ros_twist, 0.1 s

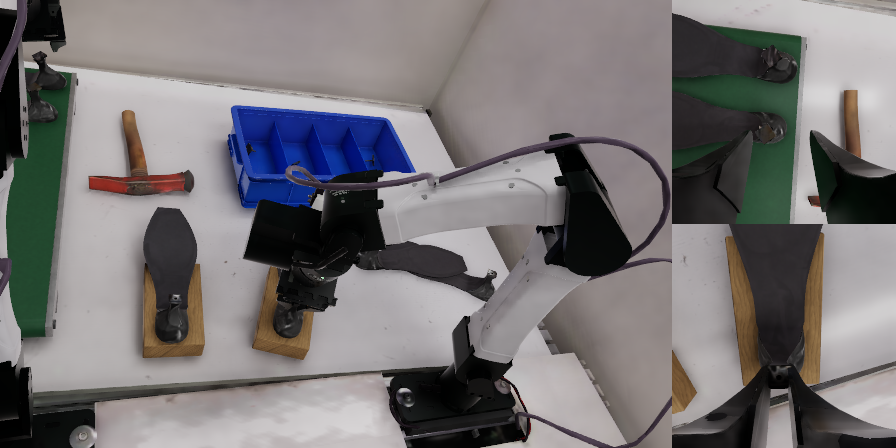R 140 -60 86, 45 -17 -87, -34 -94 1, 14. L 566 298 180, 74 -6 -67, 6 -99 15, 46. Camera -267 192 715, 61 -39 -69, -25 -92 30

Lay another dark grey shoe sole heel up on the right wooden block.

right_twist: {linear: {x: 0.010, y: -0.007, z: 0.000}, angular: {x: -0.03, y: -0.06, z: 0.00}}
right_gripper: {position: 0.000}
left_twist: {linear: {x: 0.000, y: 0.000, z: 0.000}, angular: {x: 0.00, y: 0.00, z: 0.00}}
left_gripper: {position: 0.046}
